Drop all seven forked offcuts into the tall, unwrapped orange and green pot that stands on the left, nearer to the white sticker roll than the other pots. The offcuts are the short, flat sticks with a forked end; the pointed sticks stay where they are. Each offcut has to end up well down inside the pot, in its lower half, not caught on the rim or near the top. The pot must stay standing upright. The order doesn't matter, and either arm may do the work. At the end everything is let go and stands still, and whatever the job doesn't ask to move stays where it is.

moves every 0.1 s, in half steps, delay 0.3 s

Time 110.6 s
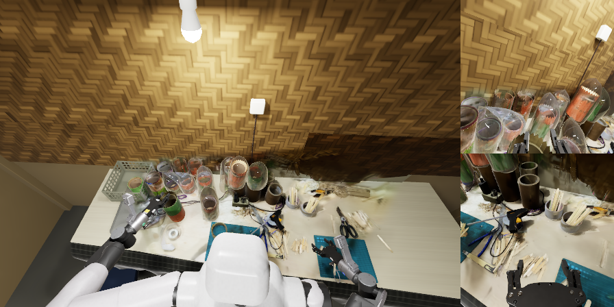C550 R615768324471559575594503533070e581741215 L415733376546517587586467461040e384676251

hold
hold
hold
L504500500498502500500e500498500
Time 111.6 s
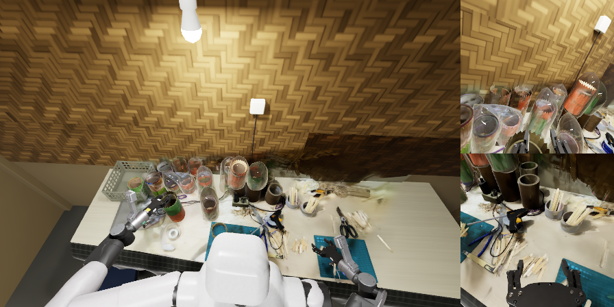C550 R615768324471559575594503533070e581741215 L419734375552527581585470456040e384674252

L496500482473520537500e505472508
L486496481473516539500e505474510
L476492480473512539500e505474512
L470484481475508536500e505474512
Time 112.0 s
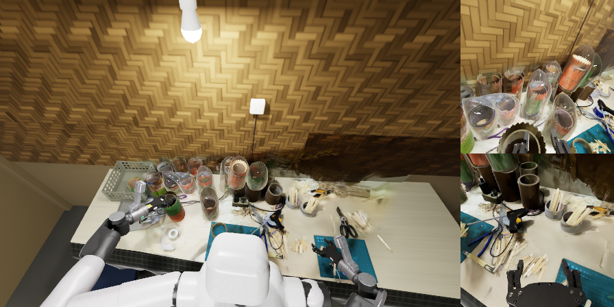C550 R615768324471559575594503533070e581741215 L421736372555554564582480447040e385670253

L464480483477504536500e505476512
L467478487481500532500e505478512
L471476489486498525500e505482510
L477480492490498519500e503486508
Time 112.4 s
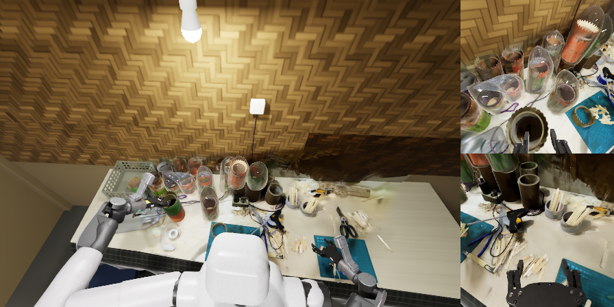C550 R615768324471559575594503533070e581741215 L416735368542576550583491444040e385666255

L488486495493500511500e503492506
L496494498e500496504
hold
hold
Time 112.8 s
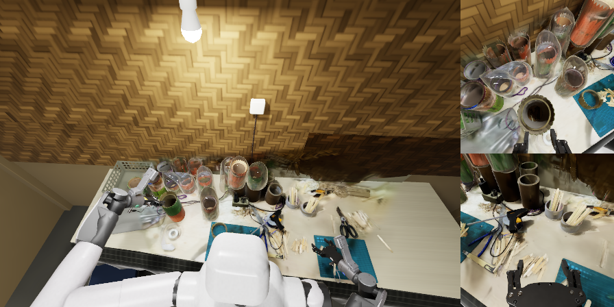C550 R615768324471559575594503533070e581741215 L410731365528586542584500445040e386663257

hold
hold
hold
hold
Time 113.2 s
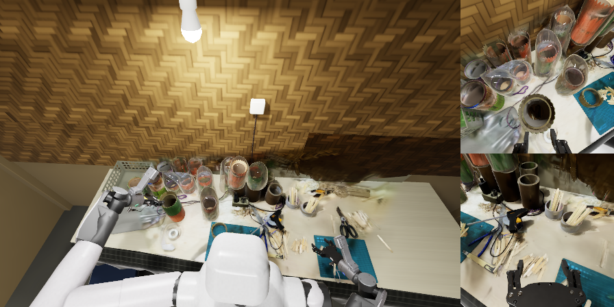C550 R615768324471559575594503533070e581741215 L410731365528587542584500445040e386663257

hold
hold
hold
hold
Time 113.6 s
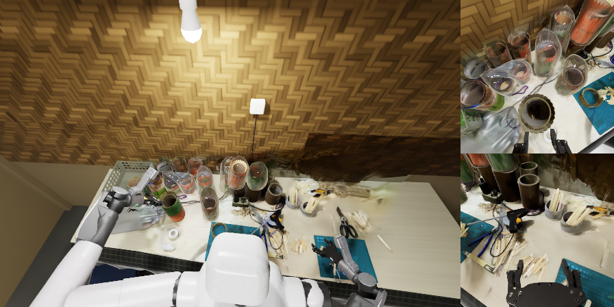C550 R615768324471559575594503533070e581741215 L410731365528587542584500445040e386662257

hold
hold
hold
hold
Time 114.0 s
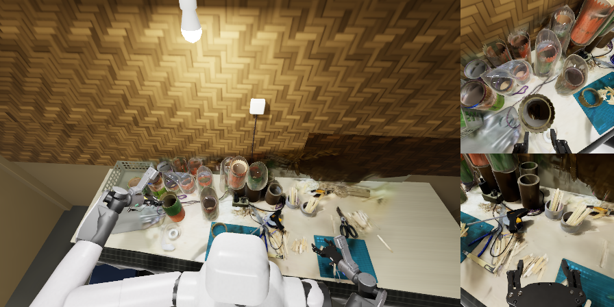C550 R615768324471559575594503533070e581741215 L410731365528587542584500445040e386662257

done
